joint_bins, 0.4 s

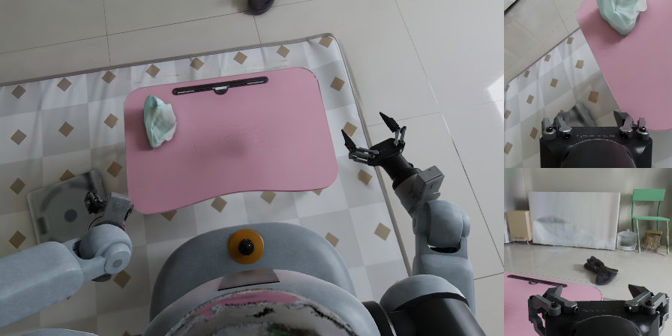R joints -100 74 57 119 18 -12 -32, 423 -318 194, 93 27 -25, 29 -96 3, 102. L joints 12 -17 78 -122 -75 22 -59, 380 336 33, 61 22 -77, -30 -83 -48, 71. Camera 83 -4 1015, 30 -5 -95, -15 -99 0

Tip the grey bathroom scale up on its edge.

128 128 128 128 128 128 128 255 144 127 145 141 162 114 125 149
